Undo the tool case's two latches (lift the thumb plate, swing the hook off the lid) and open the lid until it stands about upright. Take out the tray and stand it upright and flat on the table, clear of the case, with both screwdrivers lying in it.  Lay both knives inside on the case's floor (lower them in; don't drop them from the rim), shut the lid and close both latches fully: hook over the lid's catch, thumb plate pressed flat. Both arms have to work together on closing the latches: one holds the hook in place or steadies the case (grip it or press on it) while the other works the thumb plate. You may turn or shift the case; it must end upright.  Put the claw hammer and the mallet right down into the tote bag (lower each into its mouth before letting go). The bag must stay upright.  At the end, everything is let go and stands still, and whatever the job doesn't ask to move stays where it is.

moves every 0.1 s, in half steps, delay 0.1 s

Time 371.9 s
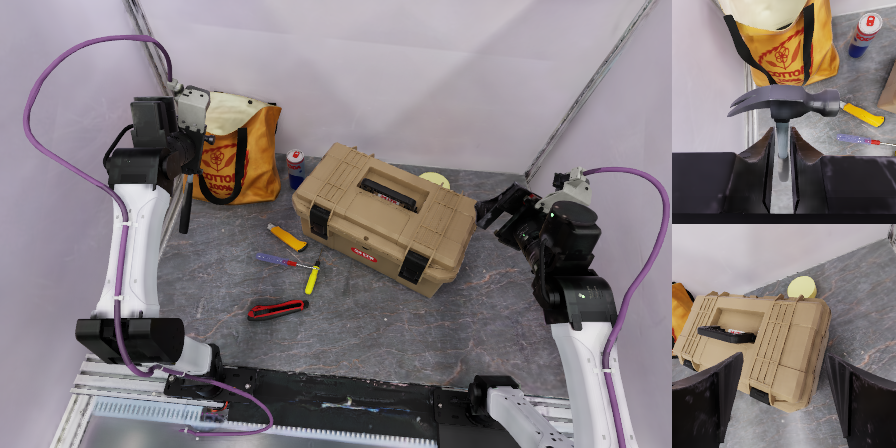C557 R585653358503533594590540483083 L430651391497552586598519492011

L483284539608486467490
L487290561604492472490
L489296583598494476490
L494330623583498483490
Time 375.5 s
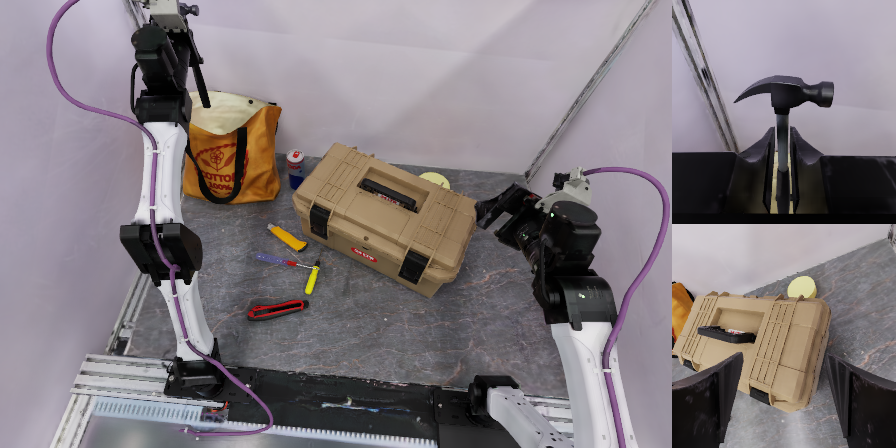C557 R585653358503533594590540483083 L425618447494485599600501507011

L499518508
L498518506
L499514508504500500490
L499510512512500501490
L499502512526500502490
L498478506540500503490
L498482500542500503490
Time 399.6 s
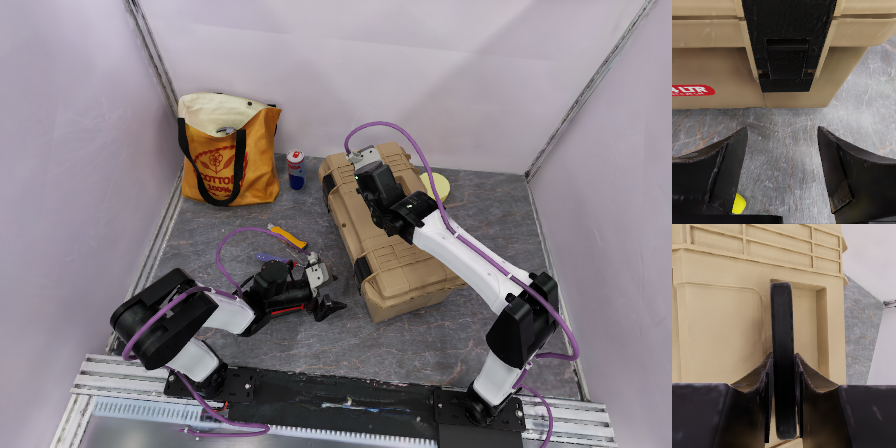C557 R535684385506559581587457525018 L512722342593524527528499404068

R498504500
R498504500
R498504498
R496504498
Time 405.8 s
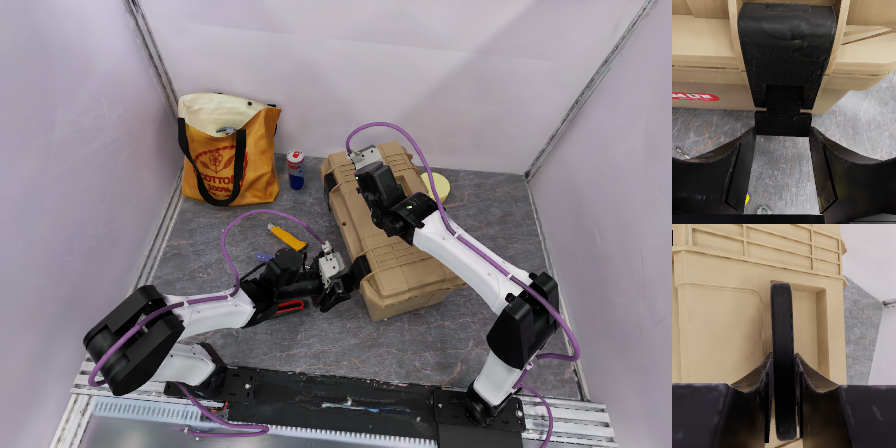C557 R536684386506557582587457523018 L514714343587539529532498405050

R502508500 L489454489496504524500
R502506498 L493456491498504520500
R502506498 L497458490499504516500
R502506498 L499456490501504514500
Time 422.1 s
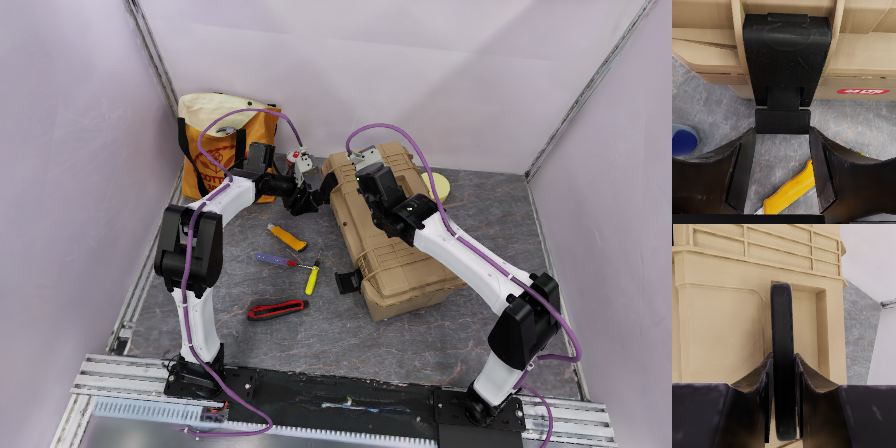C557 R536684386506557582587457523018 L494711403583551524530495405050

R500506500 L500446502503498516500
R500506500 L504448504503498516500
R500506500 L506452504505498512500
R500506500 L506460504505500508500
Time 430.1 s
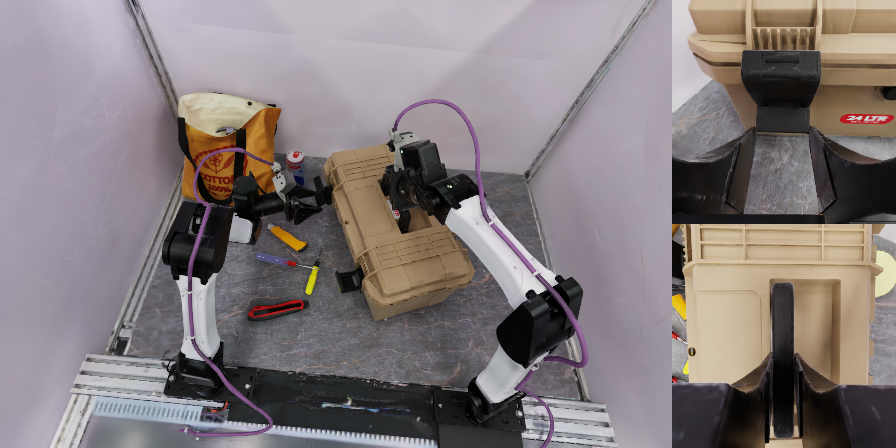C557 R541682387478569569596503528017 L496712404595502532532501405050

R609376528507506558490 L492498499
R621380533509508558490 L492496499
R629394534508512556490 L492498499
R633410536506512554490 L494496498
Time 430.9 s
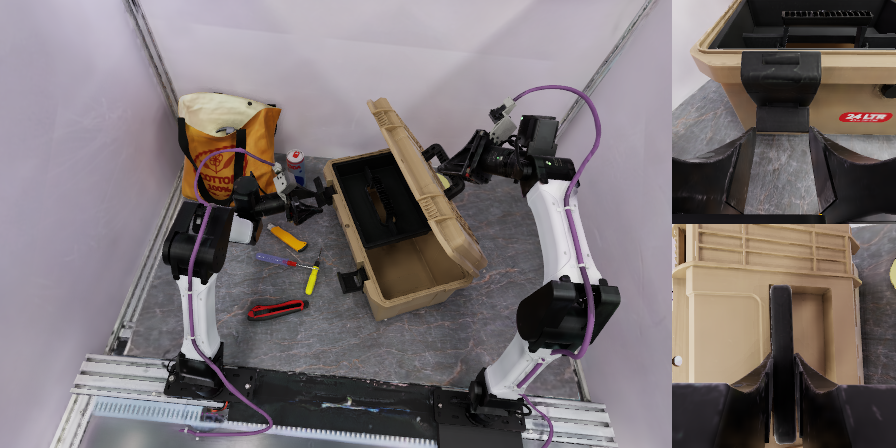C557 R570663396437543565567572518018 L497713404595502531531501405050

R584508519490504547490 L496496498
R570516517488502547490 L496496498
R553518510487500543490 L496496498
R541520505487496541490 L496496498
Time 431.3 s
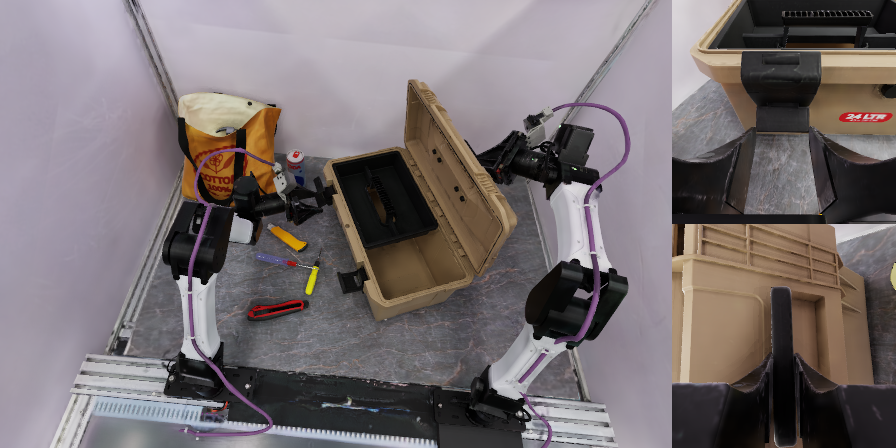C557 R583664401432530567550586512018 L497713404595502531531501405050

R524516500489496533490 L496496498
R516512497490494529490 L496496498
R502506494493494517490 L496496498
R493500491497494508490 L496496498
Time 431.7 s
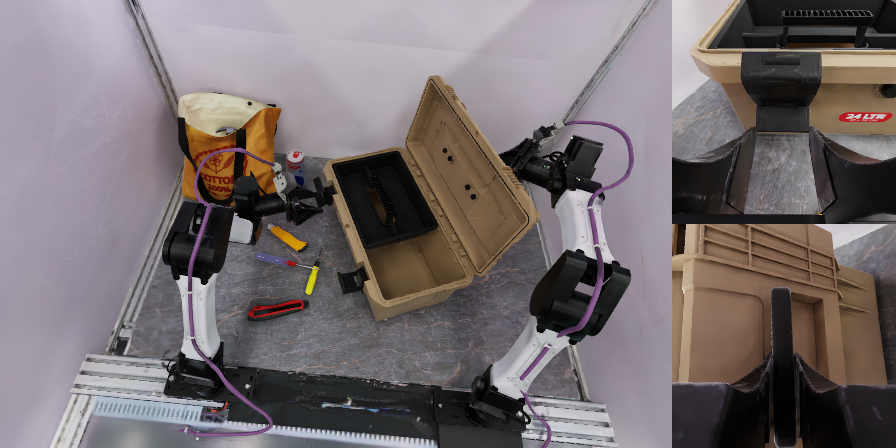C557 R590668403428520567532594507018 L497713404595502531531500405050

R487496489498494502490 L498496500
R487494489 L498494500
R487494489 L498494502
R487494489 L498494502
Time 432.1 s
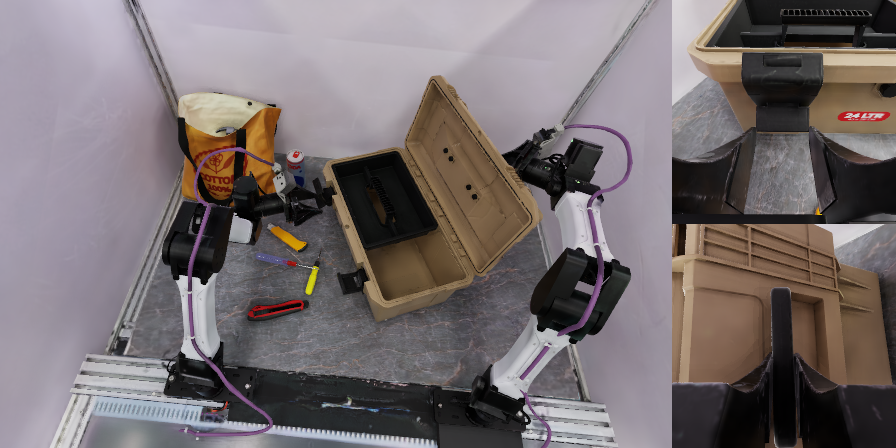C557 R590668403428519566531595506018 L496713403595503530530499405050

R489494489 L498494502
R489494489 L498494502
R489494491 L498494504
R491496491 L498494504
R491496491 L498494504
R495496492 L500494504
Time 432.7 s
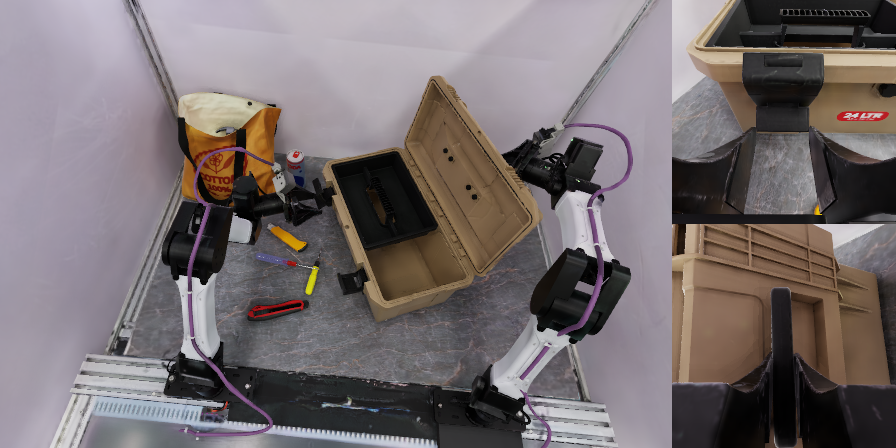C557 R590668403428520566532594507018 L496713403595503530530499405050

R495496492 L500494504
R495496492 L500494506
R495498492 L500496506
R496498494 L500496506
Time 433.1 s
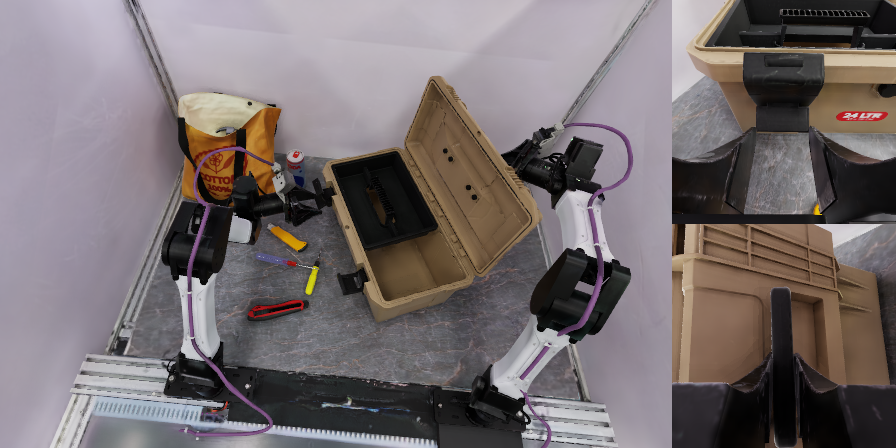C557 R590668403428520566532594507018 L496713403596503529529498404050

R498498494 L500496504
R498496494 L500496504
R498496494 L500498504
R496496494 L500496504
R496496496 L500498504
R498496496 L500498504
R498496496 L500498504
R498496496 L500498504
R498498496 L500498504
R498496496 L500498504
R498496496500498502537 L500498504502498500518
R496498496500498502537 L498498506502498500518
R508492497502498502531 L472492500506498500514
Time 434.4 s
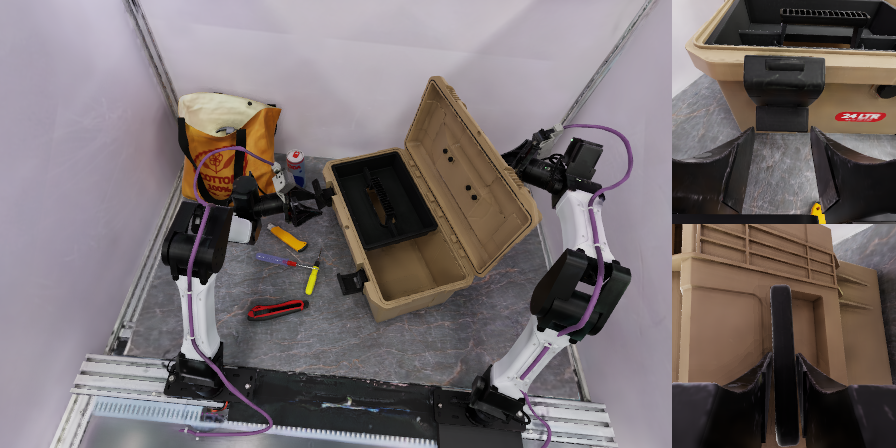C557 R589668401427522565530595502051 L496713402596503529529494405066

R522484504510500497500 L446484496510498501500
R541472505512498495500 L424460474512498501500
R554460504514496495500 L414430455516500501500
R565456507517496493500 L439410439518504501500
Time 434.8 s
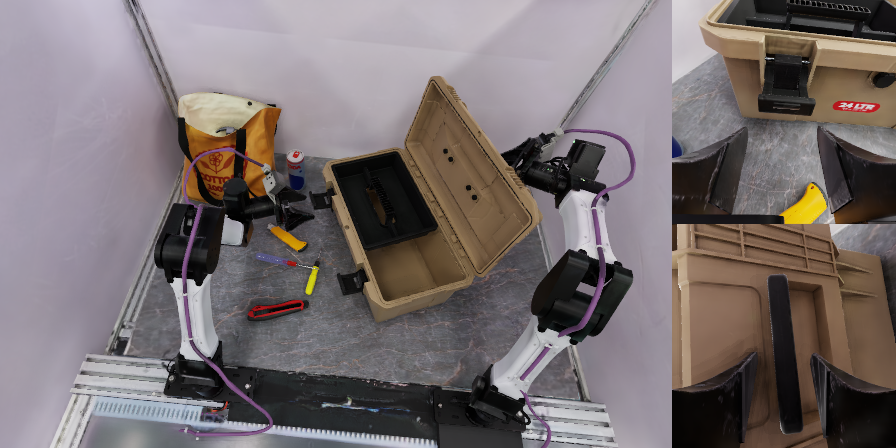C557 R592664399426521564528596501053 L486712399594504533533491406067

R571476510513498493500 L465406433518506503500
R571486510512498495500 L486444453498502500500
R567480509514498495500 L494486472478498498500
R545488510515498493500 L493518491454488496500
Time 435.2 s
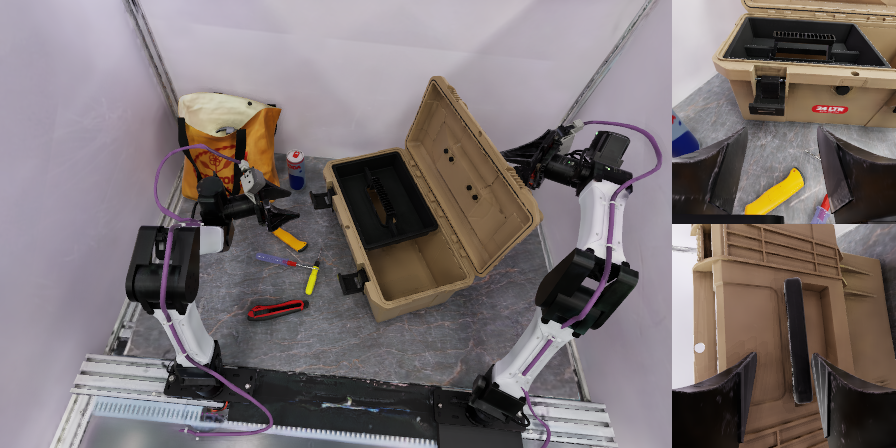C557 R600660398426521563528596502055 L482697391594502533533494406067

R529502512511498493500 L492536495433480493500
R518522519508498493500 L488532495423470492500
R518524523508500493500 L486524497421466492500
R520522526509500493500 L486524497419462492500
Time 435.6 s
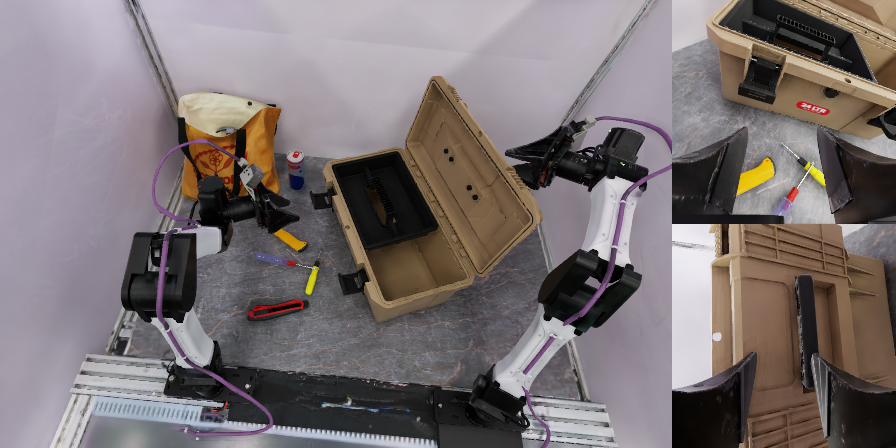C557 R601657397425520563528596503055 L481701389591511540541460418067

R520522526509502493500 L484530497417460494500
R520520525509502493500 L484534497417456494500
R516512519509502493500 L484532497417454496500
R511502511508502493500 L486528499422452500500
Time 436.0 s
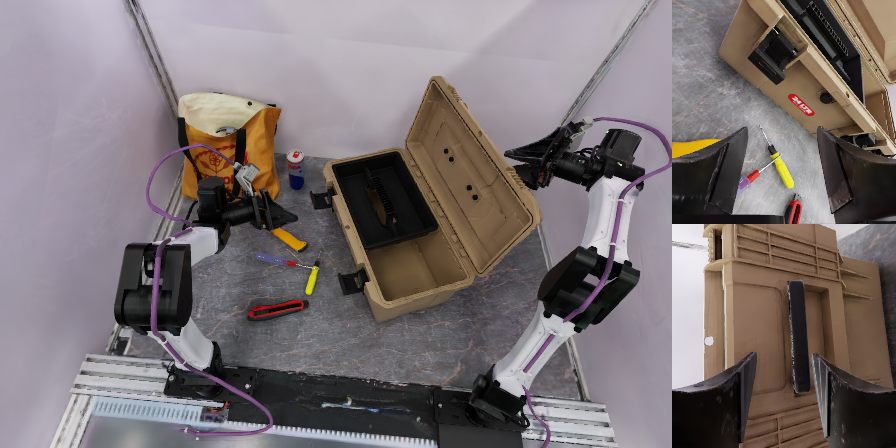C557 R602660399425520563529596505055 L478705386583527549552429452067

R508498505506502496500 L488524499424452502500
R506496504 L488520501428450506500
R504500502 L486518503430448508500
L484522501431446513500
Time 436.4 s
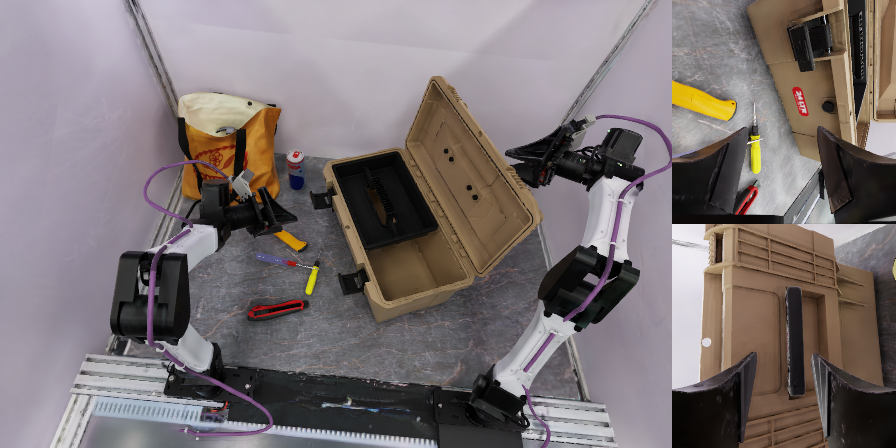C557 R603660400425519564531595508055 L477709384570548552558418497067

L484524499433444517500
L482526495436442523500
L477528494438440529500
L473530492441438535500
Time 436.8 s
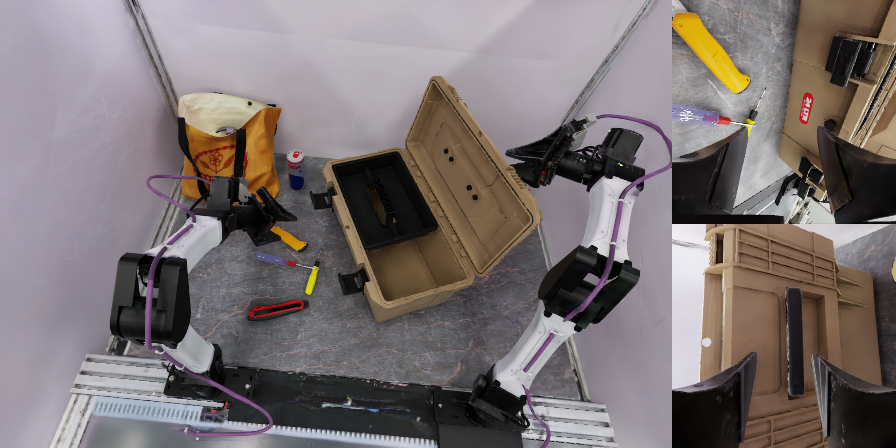C557 R603660400425519564531595508055 L476712382555568549559427536067

L471532490443436541500
L467540487448436548500
L465550483446436554500
L458554477453436562500
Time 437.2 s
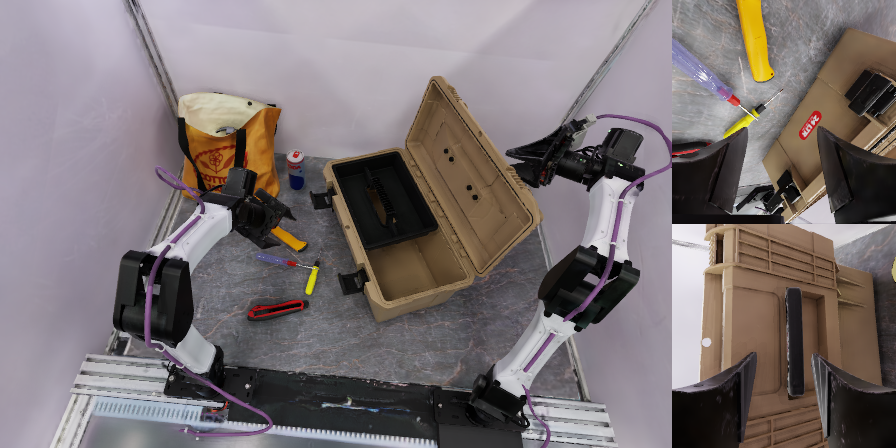C557 R603660400425519564531595508055 L475714380526589538551454572067

L454552476457436570500
L450548472468440577500
L448542472475446584500
L446536474483456584500
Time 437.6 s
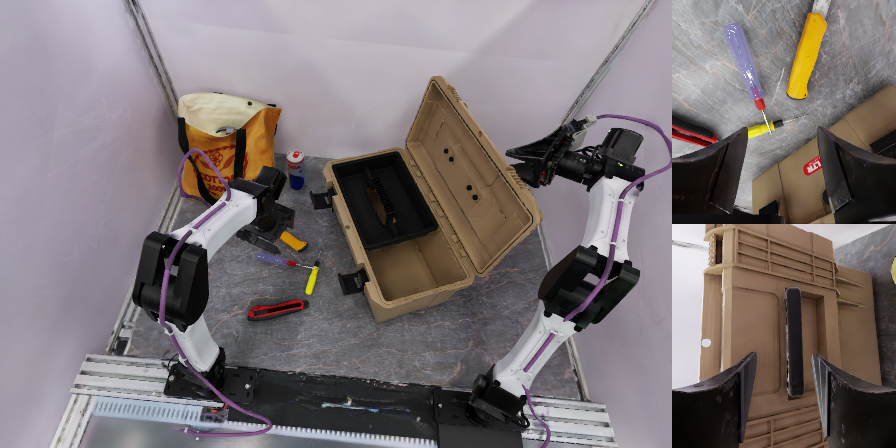C557 R603660400425519564531595508055 L473720377494597524539480590067

L444528476489466583500
L446520482494478571500
L451512488497486560500
L459504495497494542500
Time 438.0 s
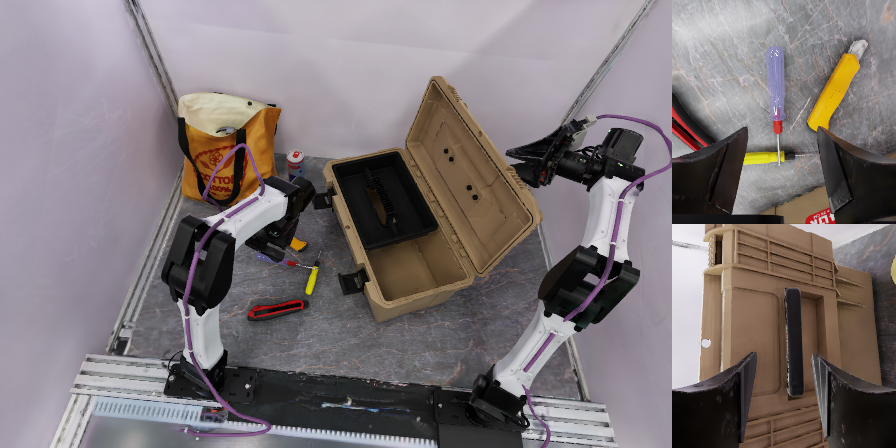C557 R603660400426519564531595507055 L468725373458590514525497597067

L470498502498500530500
L478498504498504522500
L484500505497506518500
L486502505495508516500
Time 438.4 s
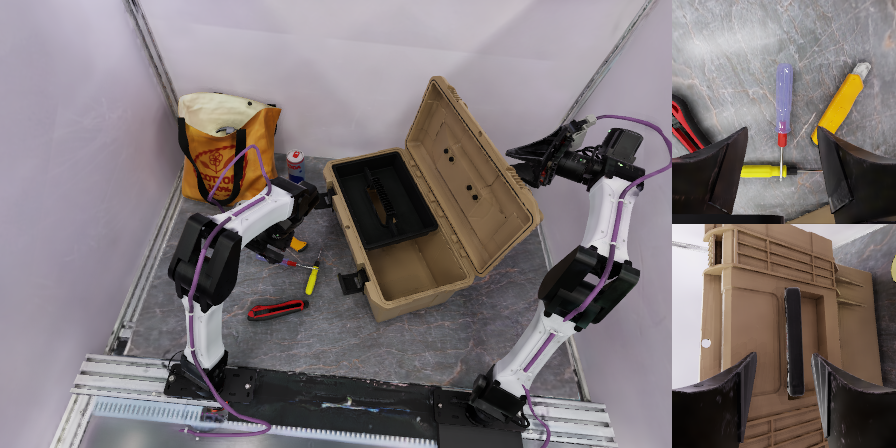C557 R603660400426519564531595507055 L466725372452587513522498598067

L490504505495508514500
L492504505495508512500
L494504500495508508500
L496500498496506504500
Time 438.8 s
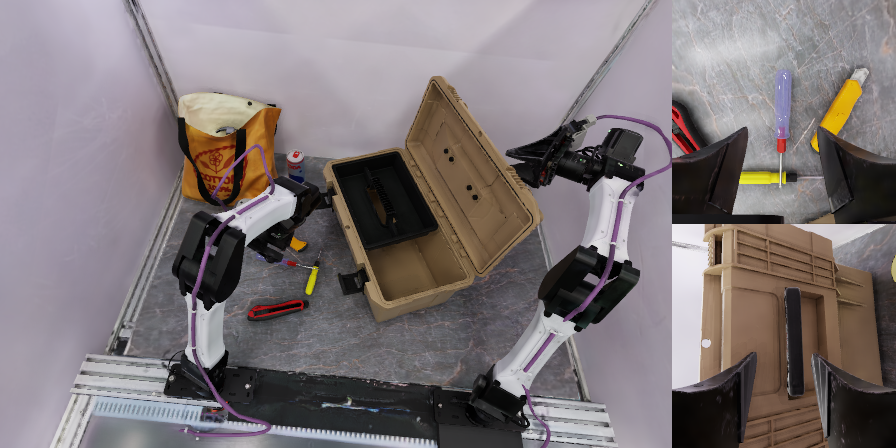C557 R603660400426519564531595507055 L465725373448584513523499597067

hold
hold
hold
hold
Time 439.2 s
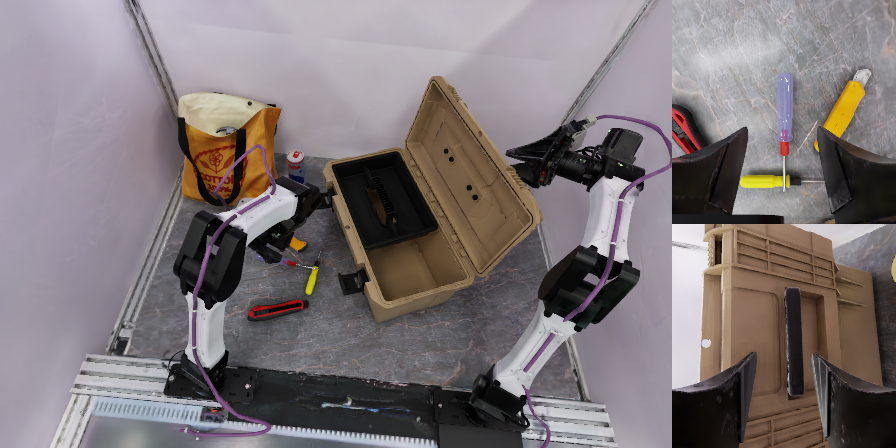C557 R603660400426519564531595507055 L464725373446583513526501597067

L502512502500500498487
L504524502500500498487
L504546504502498498490
L504564504
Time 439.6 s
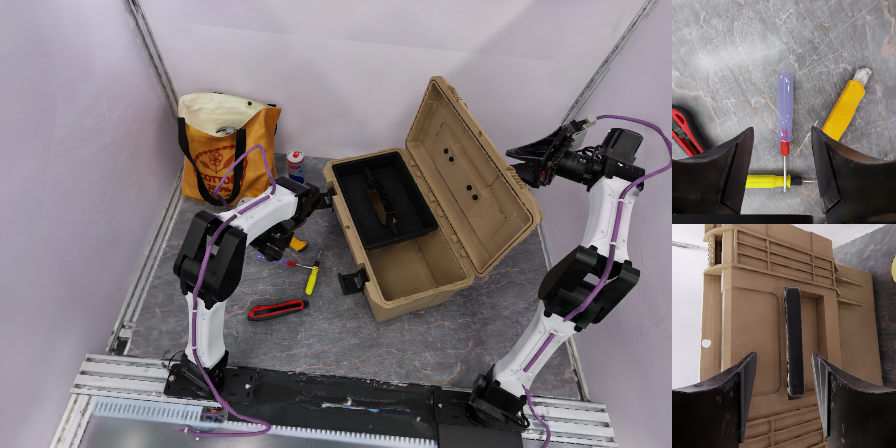C557 R603660400426519564531595507055 L465726373447583513526501597055

L502564502
L500558504
L501548508
L496544506
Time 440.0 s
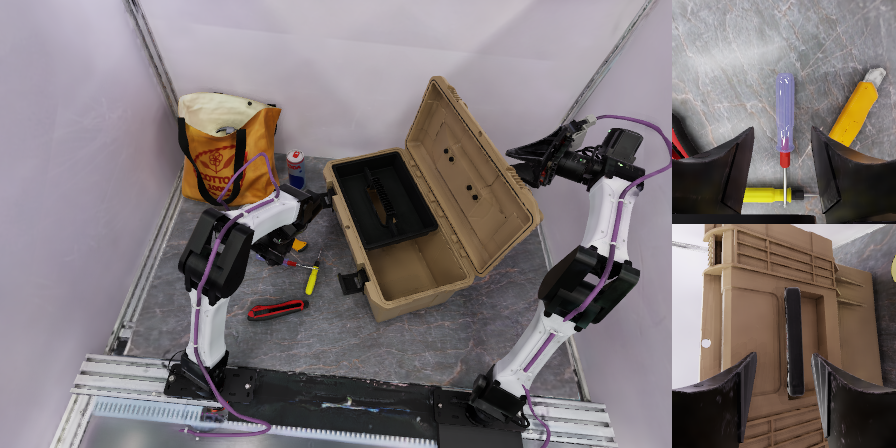C557 R603660400426519564531595507055 L465733373446583513526502597054

L494544504
L492538503
L492534503
L490532503
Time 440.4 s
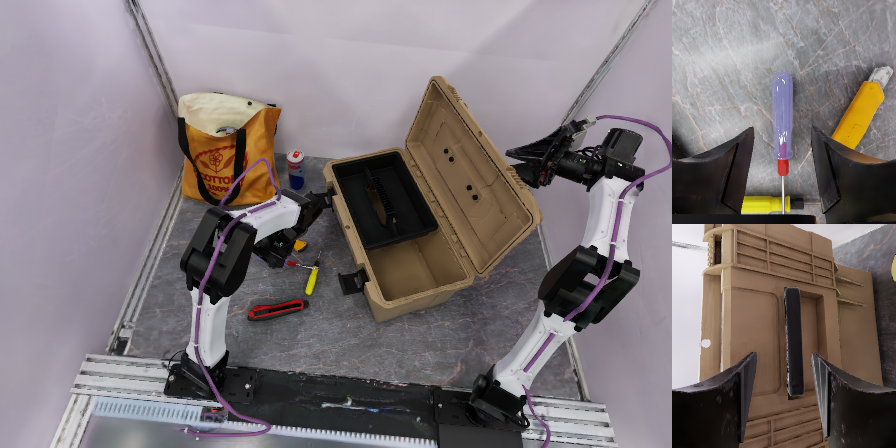C557 R603660400426519564531595507055 L465737373447584514527501596054

L488534503
L486536501
L486530501
L488524501
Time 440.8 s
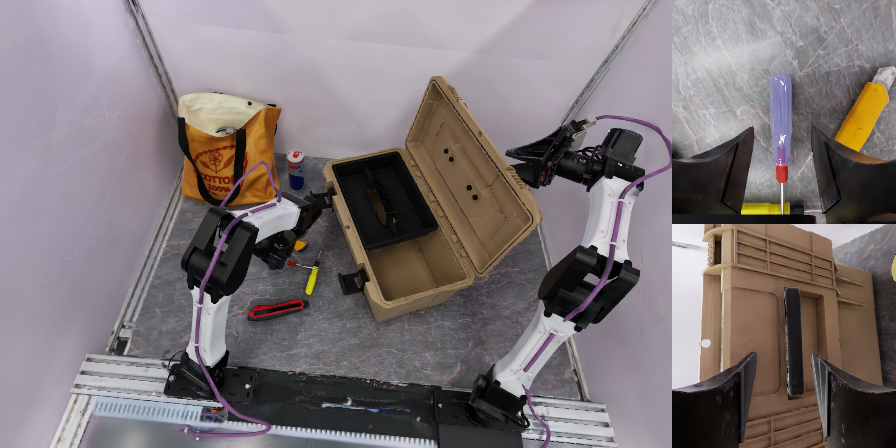C557 R603660400426519564531595507055 L464739374447584514527501596054

L490518501
L490516499
L490516499
L490516497
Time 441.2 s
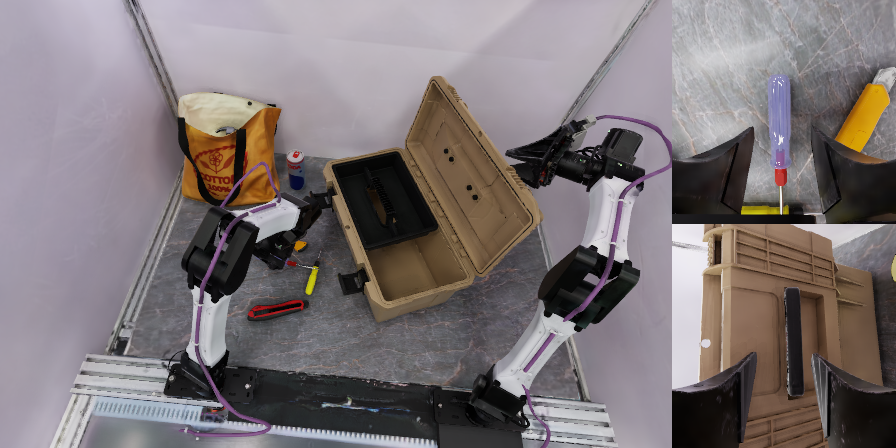C557 R603660400426519564531595507055 L464740374447584514527500596054

L490514499
L494510500
L498504502
hold
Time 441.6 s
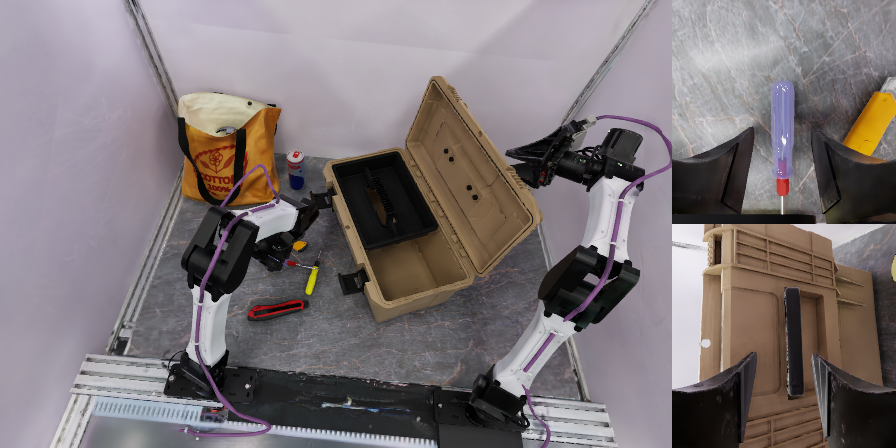C557 R603660400426519564531595507055 L463742374447584513526501597054

hold
hold
hold
L500500498498500500460
L500500498498500500460
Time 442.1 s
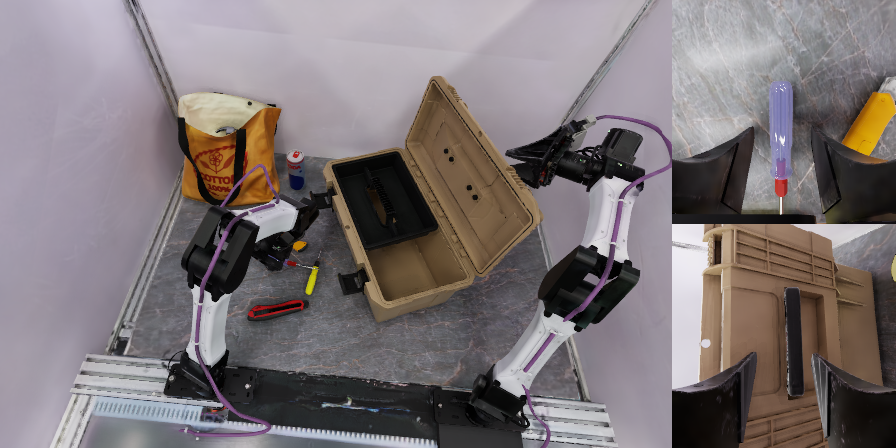C557 R603660400426519564531595507055 L463742374447584514526501597042

L500500498498500500460
L500500500498500500479
L500500500498500500480
L500500500500500500480
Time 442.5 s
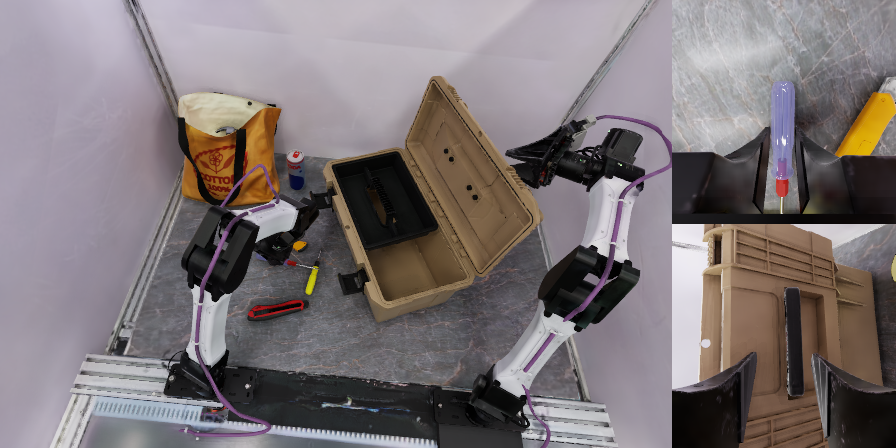C557 R603660400426519564531595507055 L463742374447584514526501597021

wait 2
L500468500
L502438500
L506386506500506500490
L513342515502514498490
L531324534504540498490
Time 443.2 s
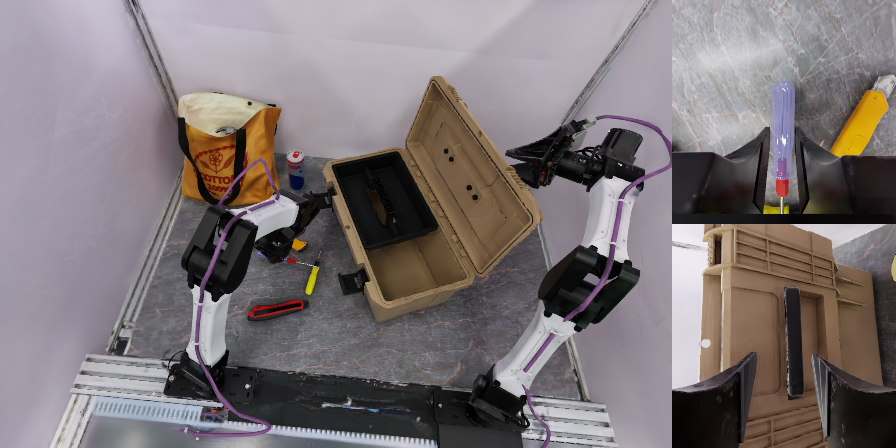C557 R603660400426519564531595507055 L463736375446583512526503596021

L544322545504564500490
L552338546504582506490
L562356545503592514490
L578364542507594509490
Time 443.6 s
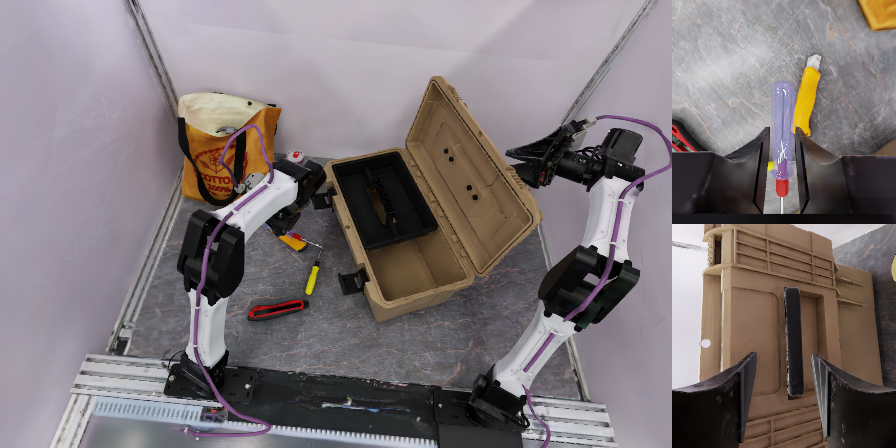C557 R603660400426519564531595507055 L471712385454584530555500584021

L590364545510592503490
L600378544513584489490
L611394539514576479490
L617426531514564473490
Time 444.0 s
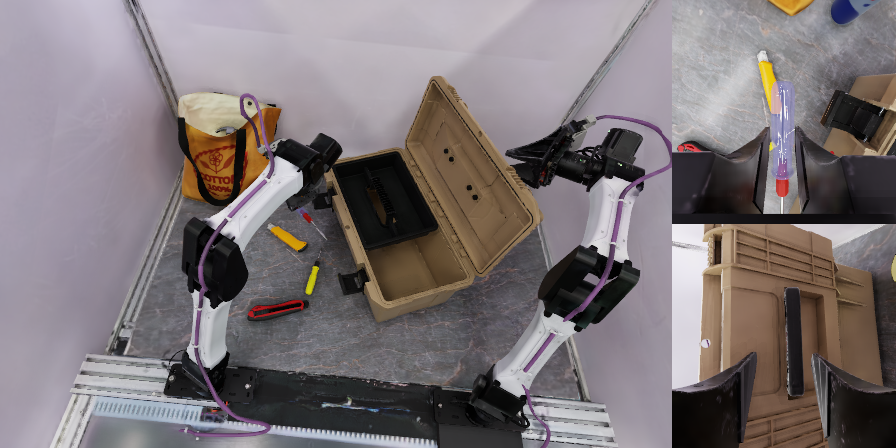C557 R603660400426519564531595507055 L483693391471582549583495556021

L623444530516556469490
L623456530518546469490
L621454535522538468490
L613452537526530470490
